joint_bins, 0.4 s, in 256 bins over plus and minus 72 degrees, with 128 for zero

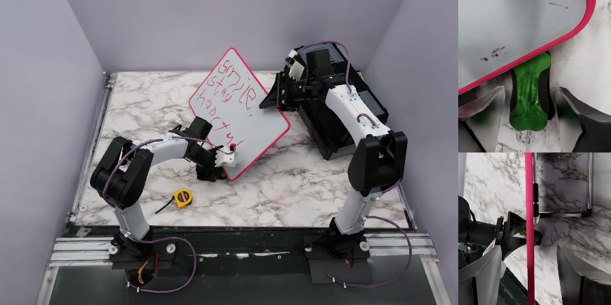R joints 11 102 92 -38 -41 20, 399 -101 224, 35 75 -56, 29 -66 -70, 49. L joints -31 100 55 -26 33 58, 262 79 23, -4 -60 -80, -100 7 0, 50. Camera -202 35 946, 51 -1 -86, -1 -100 0

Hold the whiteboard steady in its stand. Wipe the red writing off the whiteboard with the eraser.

128 128 128 128 128 128 132 128 128 128 128 127 128 137
